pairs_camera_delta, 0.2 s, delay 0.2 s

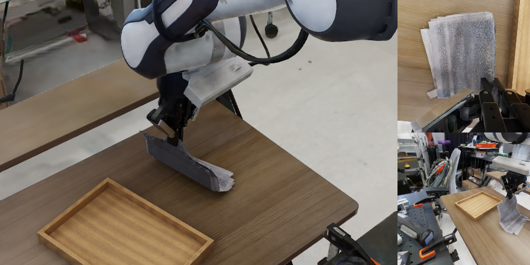R -43 10 1195, -6 78 62, -63 46 -63, 9. Camera 910, 0 -77 -64

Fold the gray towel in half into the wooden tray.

position x=-34 y=+18 z=-84 rotation rx=-1.2 ry=-0.8 rz=-1.3 grip=-9
